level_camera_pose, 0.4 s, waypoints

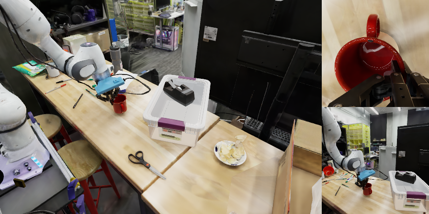R -270 620 835, 13 99 8, -85 16 -51, 8. Camera 699, 0 62 79, 100 0 0
R433655459513599508415516449008

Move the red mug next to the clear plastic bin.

R433650456513599508415516449000
